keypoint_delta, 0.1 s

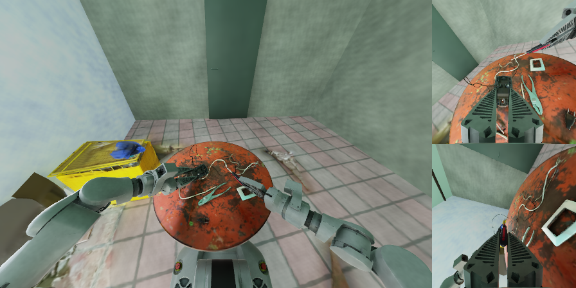R 119 466 313, -69 21 69, 32 95 3, 20. L -116 482 364, 55 56 62, 53 34 -78, 32. Base. Camera 624, 0 63 78, 100 0 0

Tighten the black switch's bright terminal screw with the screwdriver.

R478498524521542510516501511 L464502496496492506531517458 B500500500
